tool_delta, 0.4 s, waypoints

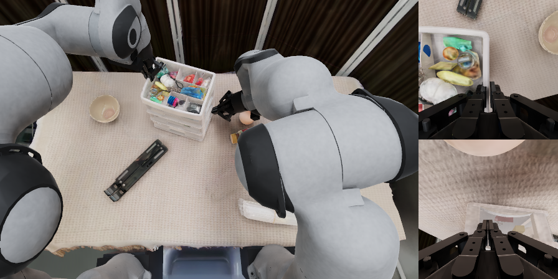R 30 788 433, -71 70 10, -12 2 -99, 1. L -196 619 470, 1 100 0, -95 1 32, 5. Camera 842, 0 93 37, 100 -1 0

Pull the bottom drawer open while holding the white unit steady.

R506490504500501503499 L499502502499501499495
